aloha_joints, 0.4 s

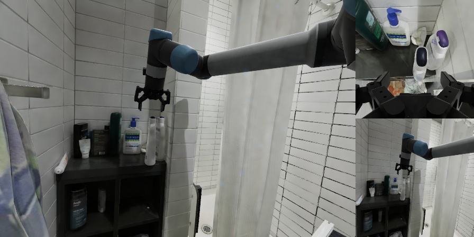R joints -161 -77 80 -117 -105 29, 617 286 551, 47 -11 -88, -23 -97 0, 85. Camera 22 507 576, 85 -52 -9, -51 -86 8
[-2.812, -1.347, 1.389, -2.047, -1.828, 0.506, 1.00]

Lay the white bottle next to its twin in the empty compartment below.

[-2.837, -1.322, 1.358, -2.033, -1.821, 0.497, 1.00]
